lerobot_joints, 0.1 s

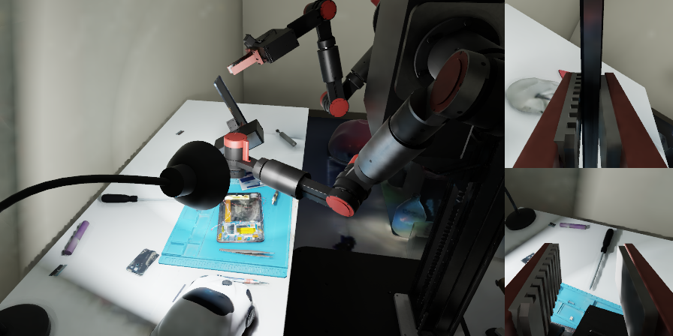R joints 129 -106 -95 -125 14 103 -2, 419 -89 344, 75 50 -42, 48 -86 -17, 26. L joints -104 -122 111 -63 -62 50 59, 428 -184 133, 16 -98 -8, -86 -18 48, 7. Camera 214 792 608, 15 -83 -53, -98 -18 0
{"right_j1.pos": 128.7, "right_j2.pos": -105.9, "right_j3.pos": -95.1, "right_j4.pos": -124.5, "right_j5.pos": 14.0, "right_j6.pos": 103.0, "right_j7.pos": -2.4, "right_grip.pos": 37, "left_j1.pos": -103.8, "left_j2.pos": -121.8, "left_j3.pos": 110.6, "left_j4.pos": -62.7, "left_j5.pos": -62.1, "left_j6.pos": 50.1, "left_j7.pos": 59.3, "left_grip.pos": 10}

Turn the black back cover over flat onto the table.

{"right_j1.pos": 128.7, "right_j2.pos": -105.9, "right_j3.pos": -95.1, "right_j4.pos": -124.5, "right_j5.pos": 14.0, "right_j6.pos": 103.0, "right_j7.pos": -2.4, "right_grip.pos": 38, "left_j1.pos": -104.8, "left_j2.pos": -121.1, "left_j3.pos": 113.4, "left_j4.pos": -62.5, "left_j5.pos": -60.2, "left_j6.pos": 50.0, "left_j7.pos": 68.1, "left_grip.pos": 0}
